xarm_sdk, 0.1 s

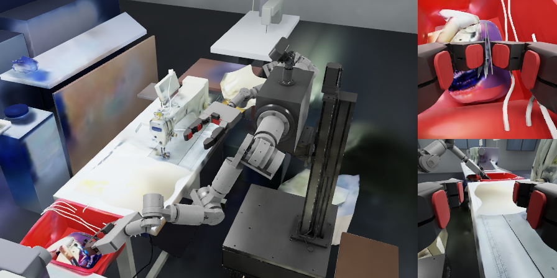R 398 65 266, 26 95 -18, 97 -26 0, 106. L 612 664 79, 75 -12 -65, -16 -99 0, 2. Camera -253 1516 1363, 31 -77 -56, -93 -37 0
right.set_servo_cartesian([397.9, 65.2, 266.1, 179.6, -79.4, 75.2])
right.set_gripper_position(850)
left.set_servo_cartesian([612.2, 664.2, 79.4, -179.8, -49.3, -9.5])
left.set_gripper_position(16)

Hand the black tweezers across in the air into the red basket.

right.set_servo_cartesian([392.0, 65.9, 258.5, 179.6, -79.1, 75.2])
right.set_gripper_position(849)
left.set_servo_cartesian([611.4, 664.3, 74.2, -180.0, -48.8, -9.7])
left.set_gripper_position(334)
